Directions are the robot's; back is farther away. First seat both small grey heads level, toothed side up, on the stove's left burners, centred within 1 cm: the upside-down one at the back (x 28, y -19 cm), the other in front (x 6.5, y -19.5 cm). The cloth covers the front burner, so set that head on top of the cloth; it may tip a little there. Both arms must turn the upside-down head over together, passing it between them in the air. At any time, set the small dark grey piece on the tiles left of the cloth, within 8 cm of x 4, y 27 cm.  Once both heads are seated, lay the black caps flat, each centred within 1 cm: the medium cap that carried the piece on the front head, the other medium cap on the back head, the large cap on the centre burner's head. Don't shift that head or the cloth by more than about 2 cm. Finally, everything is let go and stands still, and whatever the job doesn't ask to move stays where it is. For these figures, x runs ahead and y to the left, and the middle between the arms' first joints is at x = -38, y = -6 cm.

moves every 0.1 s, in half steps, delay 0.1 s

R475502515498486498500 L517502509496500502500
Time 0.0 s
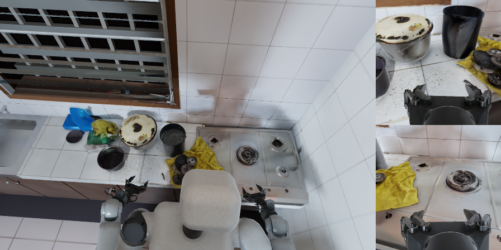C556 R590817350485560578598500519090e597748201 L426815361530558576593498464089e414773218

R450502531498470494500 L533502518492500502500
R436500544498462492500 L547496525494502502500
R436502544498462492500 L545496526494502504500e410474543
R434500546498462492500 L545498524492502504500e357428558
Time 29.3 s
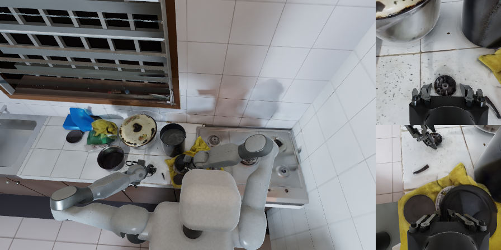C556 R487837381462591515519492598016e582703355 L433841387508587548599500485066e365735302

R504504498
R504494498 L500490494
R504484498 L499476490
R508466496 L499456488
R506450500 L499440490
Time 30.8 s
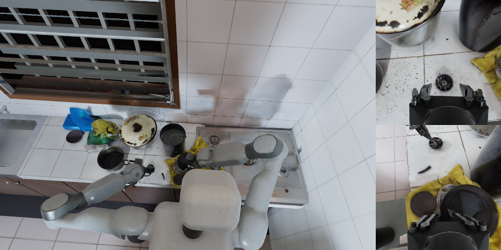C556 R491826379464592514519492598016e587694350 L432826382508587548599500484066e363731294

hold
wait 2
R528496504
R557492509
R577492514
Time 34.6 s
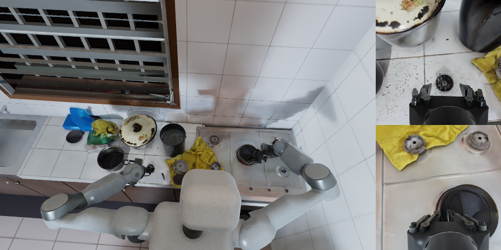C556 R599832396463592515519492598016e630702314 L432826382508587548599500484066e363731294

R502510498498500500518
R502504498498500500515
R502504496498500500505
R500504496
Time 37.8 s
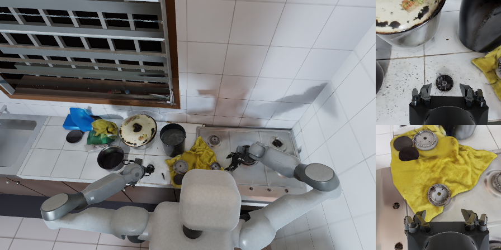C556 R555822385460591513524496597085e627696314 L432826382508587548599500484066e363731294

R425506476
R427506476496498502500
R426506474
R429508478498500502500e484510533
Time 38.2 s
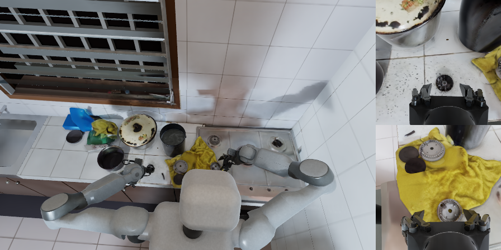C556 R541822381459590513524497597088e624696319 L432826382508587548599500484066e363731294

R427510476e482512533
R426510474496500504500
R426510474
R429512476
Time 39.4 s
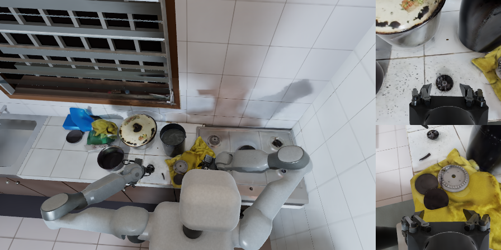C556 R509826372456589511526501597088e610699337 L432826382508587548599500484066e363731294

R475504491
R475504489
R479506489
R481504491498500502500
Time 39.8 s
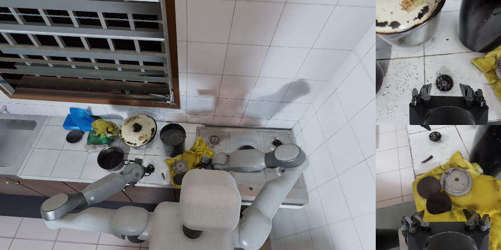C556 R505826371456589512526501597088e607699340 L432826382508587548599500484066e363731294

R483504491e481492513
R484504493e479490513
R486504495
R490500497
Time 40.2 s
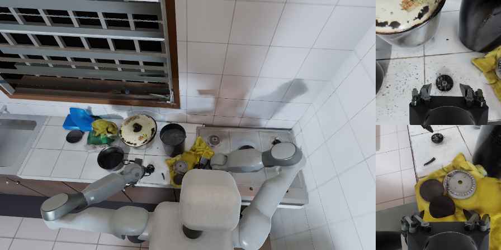C556 R502827370455589511526502596088e605698341 L432826382508587548599500484066e363731294

R494500498
hold
hold
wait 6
R490528503
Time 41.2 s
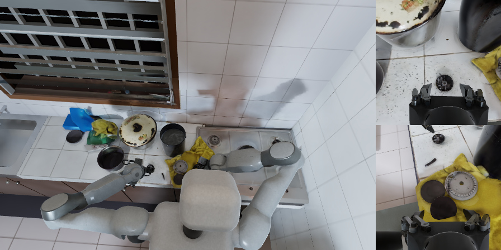C556 R502827370455589511526502597088e603699343 L432826382508587548599500484066e363731294

R482556505
R482566499
R484560499
R488548499
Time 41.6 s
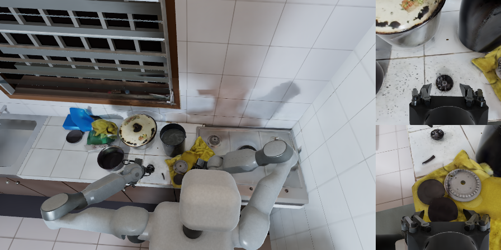C556 R498837371454588511526502596088e599705347 L432826382508587548599500484066e363731294

R492538498
R498522498498500498460
R500510500500500498460
R502502498500500500460
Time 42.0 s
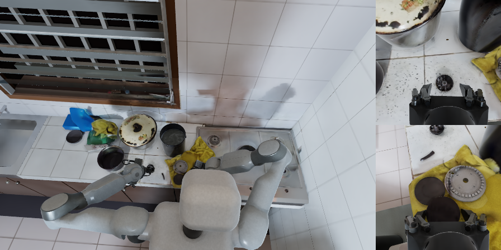C556 R497841372455588511527501596074e597709350 L432826382508587548599500484066e363731294

R502504494498500500460
R504504494498500500460
R504504494498500500460
R502492494
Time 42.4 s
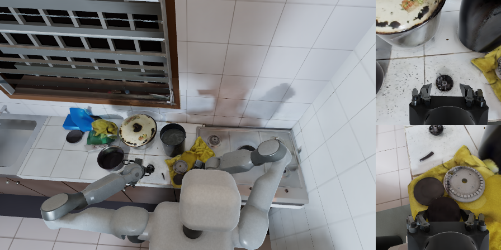C556 R496841372454588511527502596074e597708350 L432826382508587548599500484066e363731294

R502480494
R504460498
R505444512
R509436526
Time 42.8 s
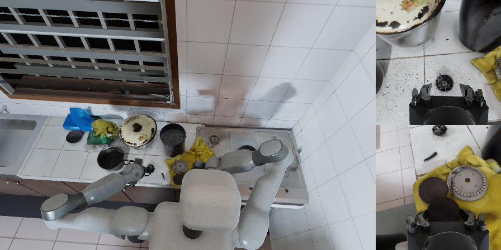C556 R498837370455589509526504596074e598705348 L432826382508587548599500484066e363731294

R512434533
R508456528
R501478518
R498492508
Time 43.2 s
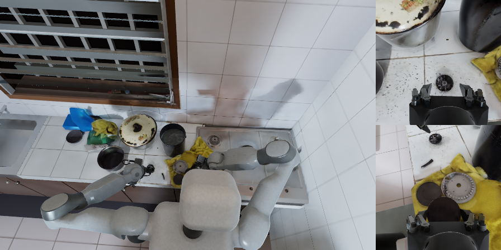C556 R499829373455589510526503596074e601700345 L432826382508587548599500484066e363731294

R498492506
R498492508
R498492508
R498494506
R498496504
hold
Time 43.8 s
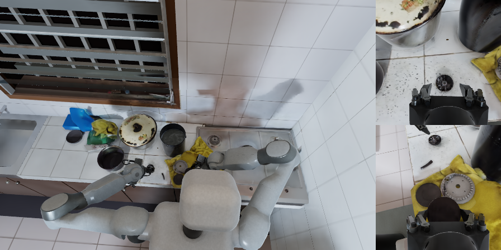C556 R499829374455589510527503596074e601699344 L432826382508587548599500484066e363731294

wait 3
R515494521500498498490 L518500493500504500500
R531486544 L535500486502508500500
R542482566 L547502481502510500506
R546484564504502498490 L547506477500510500506
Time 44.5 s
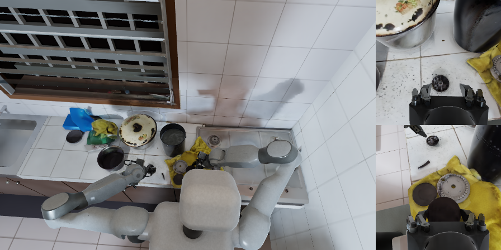C556 R503826380455589509525503597074e602698343 L437826381509587549598500481067e363731295

R545488560 L547504479500510500508
R545492560502500498490 L547504481500510500505
R545496562 L547504479500510498506
R547500561502500496490 L547506479500510498500
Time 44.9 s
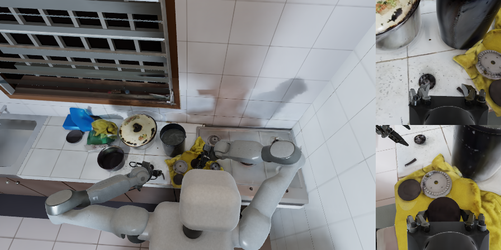C556 R511824391456589510525502597074e603696342 L446826378513587548597500474075e364733300

R547502557 L545506479500510500505
R547504559 L547504479500510500500
R547506557 L547504479500510500506
R547510555502500496490 L547504479500510500500
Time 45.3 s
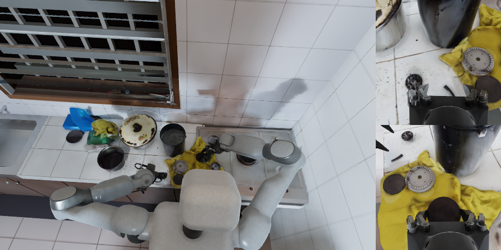C556 R520824402457590510525501597074e603697342 L454826374516586548595500468081e365736305

R547510553 L545504479500510498506
R545508554 L545504479500510498500
R547510553 L545504479500510500505
R547510553500500496490 L547504479500510500500
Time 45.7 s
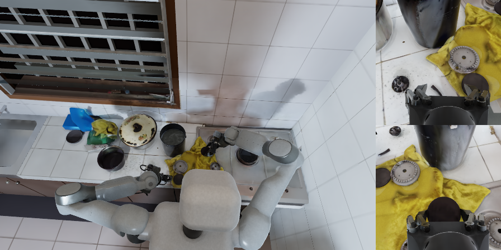C556 R529824413458590511524500597074e602699343 L463827371519586547592500462087e367739310

R547510553 L547504479500510500500
R545510556 L545504479500510500500
R543512550500498496490 L543504480500510498500
R536512540 L535504482500508498500
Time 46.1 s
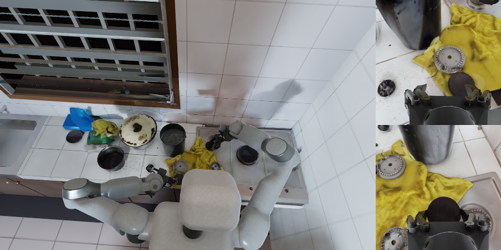C556 R538825423459591510524500597074e600702346 L472827368523586546590500456088e370742316

R528508533e497524510 L527504486500506500500
R517508519e502518504 L518502491
R513506515 L516502491
R515506513 L516504491500504500500
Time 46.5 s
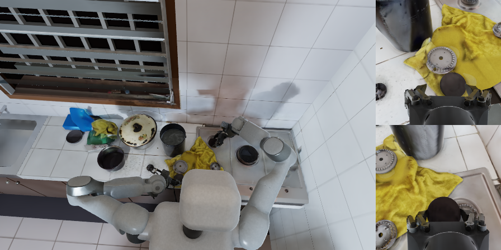C556 R542826428460591510523500597074e599705348 L475827367524585546589501454088e372744320

R515506515 L517504489
R511506511 L512504491
R509508510 L512502493498502500500
R509506510 L510504493e505492514
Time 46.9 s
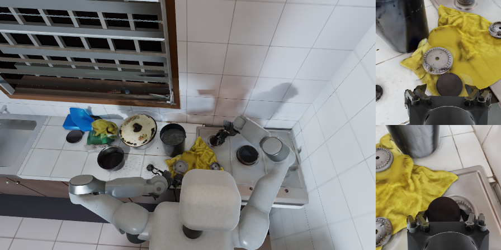C556 R544826431460591510524499597074e598706348 L478827365525586545588500452088e374745322

R508506508 L510502495500502500500e505490514
R506506508 L508502498
R504506506500500498490 L506500498500502500500
R502506502 L504500500
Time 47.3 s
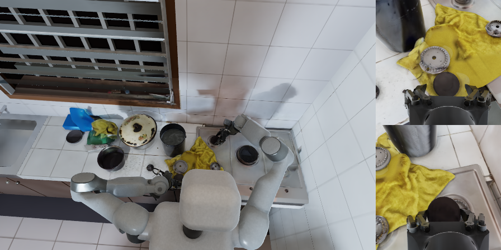C556 R545826432460591510524499597074e598707349 L479827365525586545587500451088e375744324

R502506498
R502506498
R502504498
R502504498
R502506498
R500504498
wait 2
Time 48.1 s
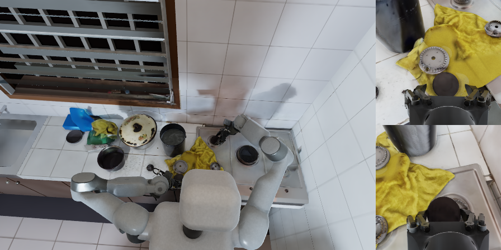C556 R546826433460591510523499597074e596709350 L480827364525586545587500450088e375745325

hold
R499512526 L504528508
R499524552 L511556515
R497536552 L507566514
R494542536 L505560512
R495540514 L503546510
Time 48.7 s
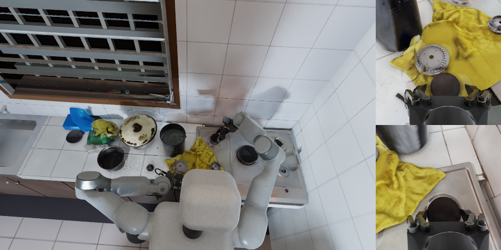C556 R546832441461592510523499597074e591715354 L482838368526585545587500450088e378748327

R496536504 L502538506
R496518500500500500516 L500522502500500500460
R496506502500500500516 L500510498500500500460
R496500500500500502514 L500502498500500500460
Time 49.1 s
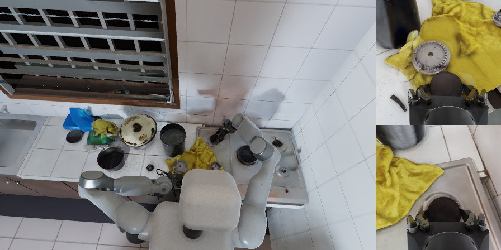C556 R546837442461592510523499597084e589720355 L482842369526585545587501450075e379750329

R498500500500500502505 L498502498498500500460
L498502498498500500460
L498502498500498500460
hold
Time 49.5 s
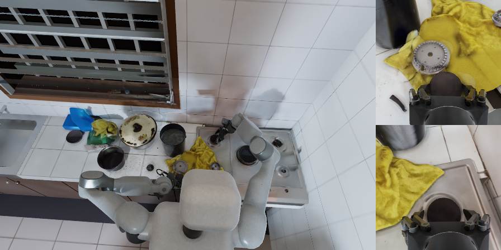C556 R545837442461591510523499597088e589720355 L482842369526585545587500450075e379750329

R500488500 L500494496
R500476500 L502488496
R504456500 L504476496
R508442500 L506466500
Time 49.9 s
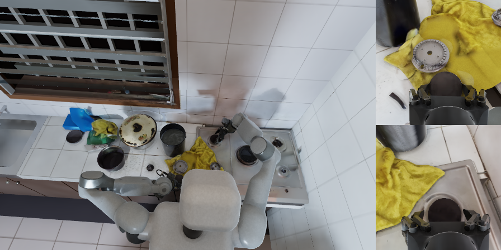C556 R545833441460591510523500597088e590717354 L482841367525586544587500450075e379750329

R520438497 L512458505
R530440492 L518456505
R535444488 L524454507
R537444488 L530454506
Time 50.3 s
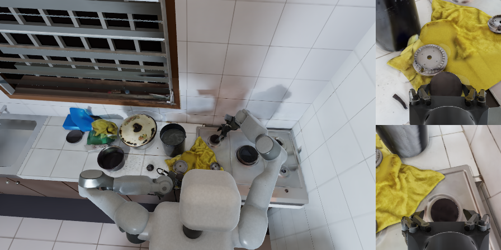C556 R550822440460591510523500597088e594710352 L485834367525586544587500451075e380749330

R524464495 L520468507
R512484499 L510484507
L502494504
L502496504
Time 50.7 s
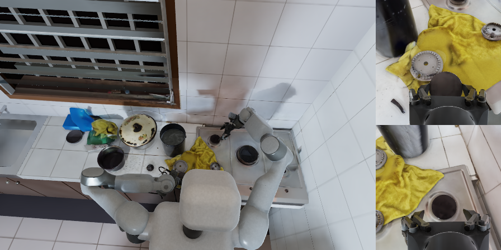C556 R552818439460591510523499597088e597707349 L487831368525586545587500450075e381749332

L502496504
L502496504
L500496504
L500496504
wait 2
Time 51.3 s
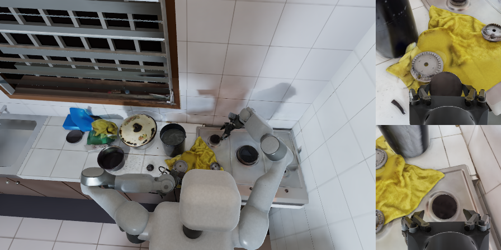C556 R553818439460591510523499597088e597707349 L487830368525586545587500450075e383749334

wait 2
L527496509
L551494517
L566492526
L562494529
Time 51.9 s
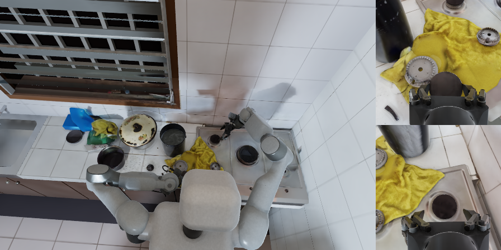C556 R553818439460591510523499597088e597707349 L495829370525586545587500450075e389751340

L562492529
L562492527
L562492527
L562494527
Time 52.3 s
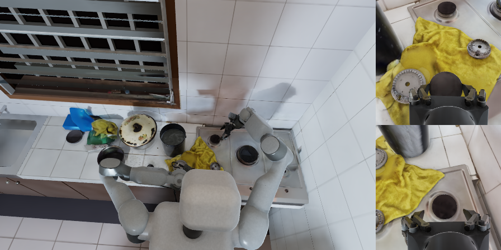C556 R553818439460591510523499597088e597707349 L508827375526586545587500450075e401754349

L562494529
L562494529e562490541
L562492529e562484539
L560494529
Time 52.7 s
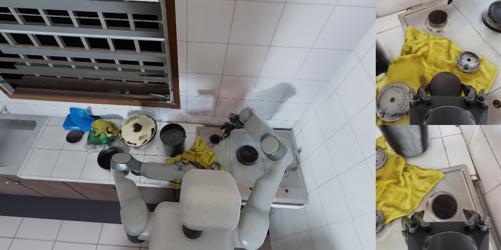C556 R553818439460591510523499597088e597707349 L521826380526585545587500450075e414755357

L560496527
L562494527
L562494529e561484525
L560498529e561480523
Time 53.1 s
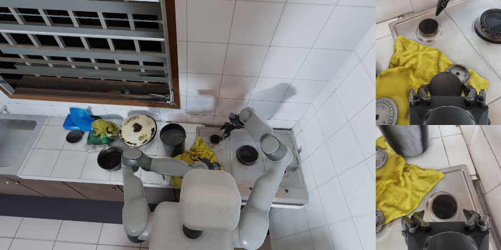C556 R553818439460591510523499597088e597707349 L534824384526586545587500450075e427754362

L556512529
L551526525
L529540514
L508550506
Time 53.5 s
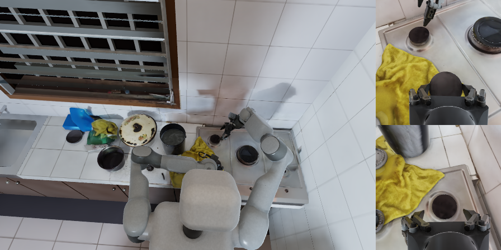C556 R553818439460591510523499597088e597707349 L544827389526585546587500450075e436753364

L498548498
L500538496
L500522498498500500515
L498512498498500500515
